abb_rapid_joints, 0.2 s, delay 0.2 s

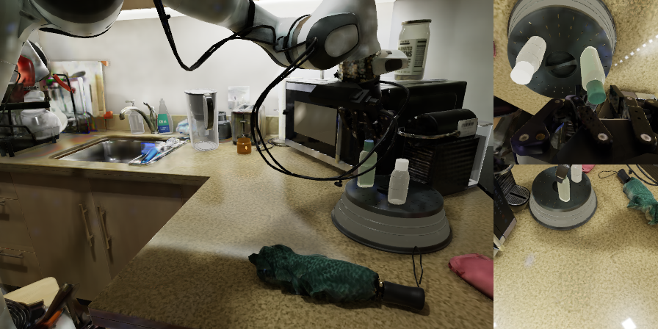R joints -10 30 -6 -82 6 132 -7, 762 -196 189, 33 -6 -94, 17 98 0, 43. Camera 92 -514 392, 62 71 -33, 74 -67 -3
MoveAbsJ [-10.3,29.9,-5.8,-82.4,6.4,131.7,-7.2], vmax, fine, tool0;
g_MoveTo 42.8;

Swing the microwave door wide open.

MoveAbsJ [-9.2,26.0,-6.2,-84.6,5.7,131.7,-5.6], vmax, fine, tool0;
g_MoveTo 60.4;
